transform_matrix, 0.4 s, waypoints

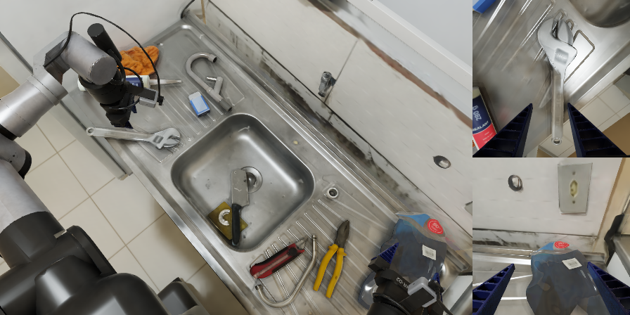R 542 -220 137, 96 14 -25, 14 -99 -1, 103. L 264 558 99, 8 -8 -99, -73 -68 0, 51. Camera 197 30 925, 24 27 -93, 75 -67 0
right matrix: 0.252 0.140 0.958 0.542 0.023 -0.990 0.138 -0.220 0.968 -0.013 -0.252 0.137; gripper: 0.103
left matrix: 0.679 -0.730 0.077 0.264 -0.726 -0.684 -0.076 0.558 0.108 -0.004 -0.994 0.099; gripper: 0.051

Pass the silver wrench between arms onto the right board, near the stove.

left matrix: 0.674 -0.734 0.076 0.260 -0.730 -0.679 -0.076 0.541 0.108 -0.004 -0.994 0.050; gripper: 0.050
